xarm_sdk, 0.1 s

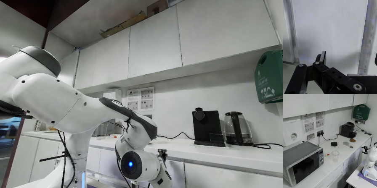R 267 -366 327, 96 2 -27, 27 0 96, 88. Camera -365 -583 530, 83 49 26, 50 -86 2
arm.set_servo_cartesian([266.5, -365.7, 326.9, 105.8, -0.1, 91.1])
arm.set_gripper_position(850)

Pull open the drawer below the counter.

arm.set_servo_cartesian([276.3, -364.5, 319.2, 106.2, 0.0, 91.1])
